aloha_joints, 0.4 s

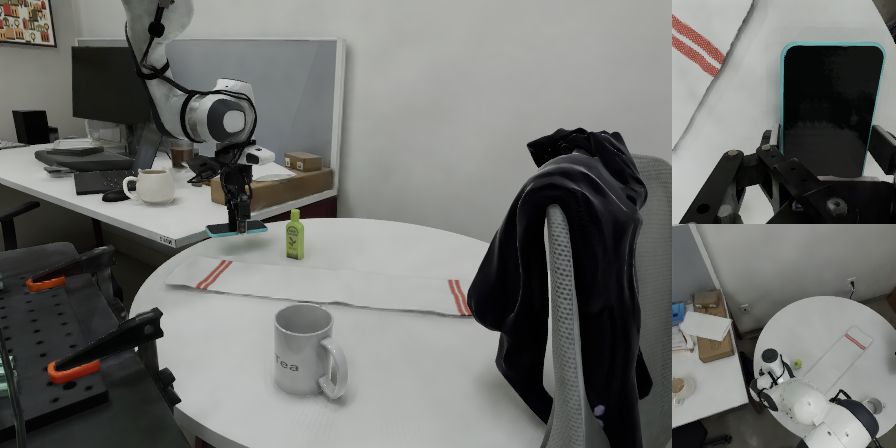R joints 41 57 -6 -93 10 149 39, 548 380 49, 0 1 -100, 18 98 1, 71. Camera 100 -524 404, 61 72 -32, 77 -63 5
[0.707, 0.991, -0.111, -1.616, 0.176, 2.599, 0.684, 0.81]

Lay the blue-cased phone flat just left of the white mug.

[0.717, 0.984, -0.122, -1.623, 0.175, 2.593, 0.689, 0.35]
